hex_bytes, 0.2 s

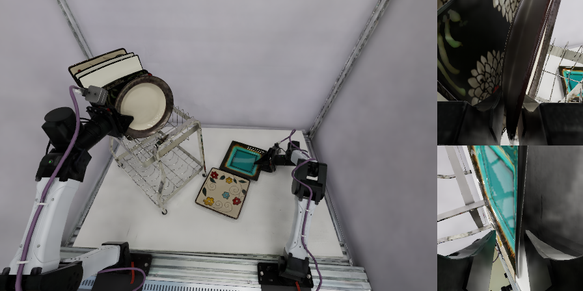R 212 848 570, -85 42 32, 37 91 -19, 36. L -302 437 483, 35 9 93, 94 -3 -34, 14. Camera 874, 1 77 64, 100 -1 0

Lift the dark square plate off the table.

8047FE7FF8138047F6FFF74C8117FC7EE7F0801FFF
